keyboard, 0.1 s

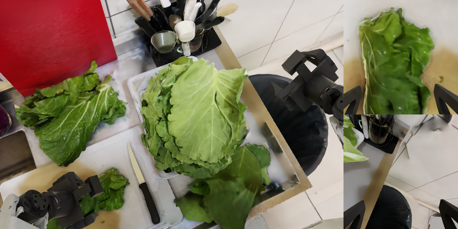R 273 774 374, -34 61 72, 67 -38 64, 89. L -217 963 101, 38 91 18, 43 0 -90, 88. Camera 1009, 0 95 33, 100 0 0

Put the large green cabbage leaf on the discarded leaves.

R> x1 L> z2
